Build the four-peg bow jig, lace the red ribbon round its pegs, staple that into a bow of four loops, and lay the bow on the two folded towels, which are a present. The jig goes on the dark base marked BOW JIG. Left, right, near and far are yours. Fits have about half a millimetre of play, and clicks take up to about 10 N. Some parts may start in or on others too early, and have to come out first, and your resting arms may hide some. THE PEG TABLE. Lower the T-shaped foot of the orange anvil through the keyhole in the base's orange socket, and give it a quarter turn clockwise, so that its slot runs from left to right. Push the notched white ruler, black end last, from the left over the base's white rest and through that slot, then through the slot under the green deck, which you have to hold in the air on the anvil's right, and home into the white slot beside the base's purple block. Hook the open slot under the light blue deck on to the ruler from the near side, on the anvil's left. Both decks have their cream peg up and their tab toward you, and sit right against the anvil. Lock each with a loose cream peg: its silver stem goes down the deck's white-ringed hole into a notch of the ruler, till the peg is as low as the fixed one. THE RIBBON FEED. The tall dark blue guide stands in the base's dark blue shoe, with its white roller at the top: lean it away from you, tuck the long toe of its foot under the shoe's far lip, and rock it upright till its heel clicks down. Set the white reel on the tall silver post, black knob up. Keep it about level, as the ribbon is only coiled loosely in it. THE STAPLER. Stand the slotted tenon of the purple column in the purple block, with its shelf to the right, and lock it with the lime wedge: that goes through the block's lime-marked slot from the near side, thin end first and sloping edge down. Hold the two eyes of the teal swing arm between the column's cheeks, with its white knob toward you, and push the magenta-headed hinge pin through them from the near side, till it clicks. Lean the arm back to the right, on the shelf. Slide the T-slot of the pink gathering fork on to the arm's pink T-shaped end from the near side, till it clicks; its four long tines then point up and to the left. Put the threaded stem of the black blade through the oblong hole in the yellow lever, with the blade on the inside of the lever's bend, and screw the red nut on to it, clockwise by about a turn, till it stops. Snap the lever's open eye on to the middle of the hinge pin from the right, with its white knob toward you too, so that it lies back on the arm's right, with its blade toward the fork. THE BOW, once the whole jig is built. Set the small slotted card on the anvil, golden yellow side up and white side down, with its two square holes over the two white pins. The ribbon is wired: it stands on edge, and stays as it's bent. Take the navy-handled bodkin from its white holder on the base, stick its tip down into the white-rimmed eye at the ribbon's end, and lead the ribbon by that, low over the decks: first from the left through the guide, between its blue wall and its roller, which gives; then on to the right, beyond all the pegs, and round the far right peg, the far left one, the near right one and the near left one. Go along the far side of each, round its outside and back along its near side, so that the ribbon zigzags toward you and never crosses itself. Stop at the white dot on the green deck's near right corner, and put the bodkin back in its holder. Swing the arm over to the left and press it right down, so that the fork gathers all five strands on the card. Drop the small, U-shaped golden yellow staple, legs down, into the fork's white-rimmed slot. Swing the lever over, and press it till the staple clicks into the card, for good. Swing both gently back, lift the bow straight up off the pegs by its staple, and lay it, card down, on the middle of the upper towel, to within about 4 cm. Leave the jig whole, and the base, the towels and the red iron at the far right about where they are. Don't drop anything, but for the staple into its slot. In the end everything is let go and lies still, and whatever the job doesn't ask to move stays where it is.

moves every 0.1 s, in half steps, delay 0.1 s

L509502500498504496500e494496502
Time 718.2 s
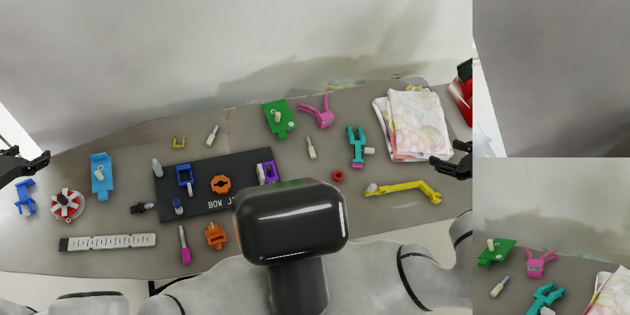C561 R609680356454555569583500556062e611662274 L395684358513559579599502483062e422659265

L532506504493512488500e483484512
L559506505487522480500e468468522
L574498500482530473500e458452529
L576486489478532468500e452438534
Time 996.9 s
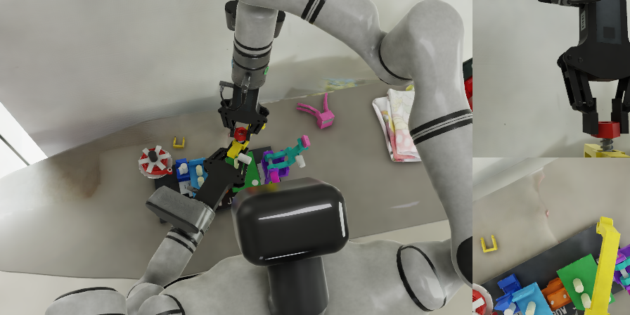C561 R504664356493599488597504478024e556593343 L505674355548501588588500452022e425659251

R502500499
R503494501
R503494501
R504498500 L500506500
R504502500 L500508500
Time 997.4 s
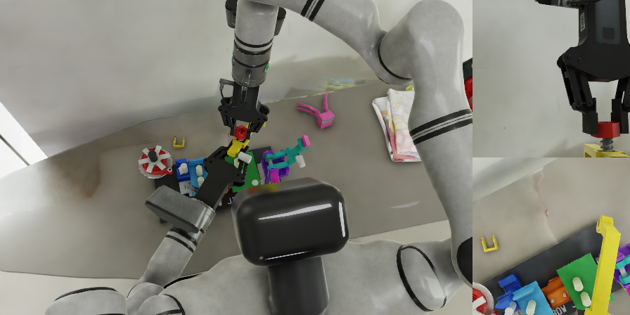C561 R504663356493599487597504478024e555592343 L505672355548500588588500452022e425659251

R503504501 L500510500
R503504501 L500510500
R503504501 L500510500
R503504501 L500510500
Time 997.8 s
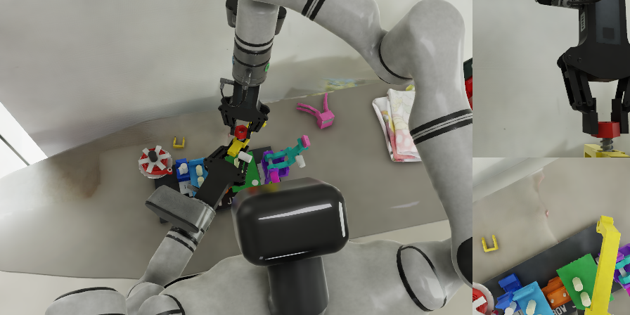C561 R504663356492599487597505477024e555592343 L505672355547499588588500453022e425660251

R504504500 L499508498
R504504498 L499508498
L499506498
L497506499
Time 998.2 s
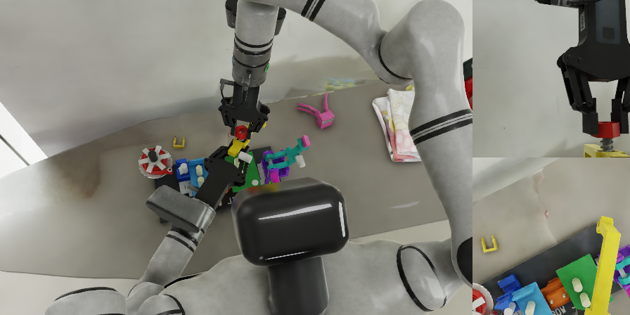C561 R505663356493599488597504478024e555592343 L505672355548500588588500452022e425660251

L499504498
L500504500
L500508500
L500508500
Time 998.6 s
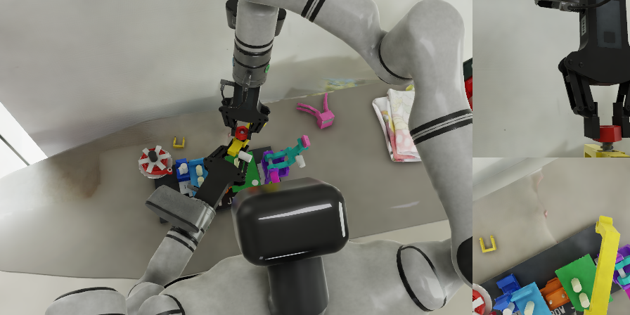C561 R505664356493599487597504478024e555592343 L505672356547499588588500453022e425660251

L499508498
L499506498
hold
hold
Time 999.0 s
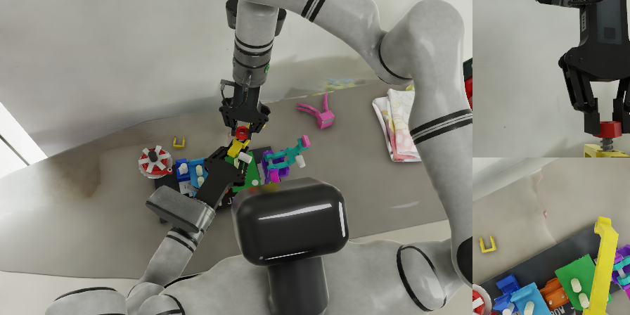C561 R505664356493599487597504478024e555592343 L505673355547500588588500453022e425660251

hold
R498500501
R498502501
R498504501
R498504501
R498504501
R498506501
R498506501
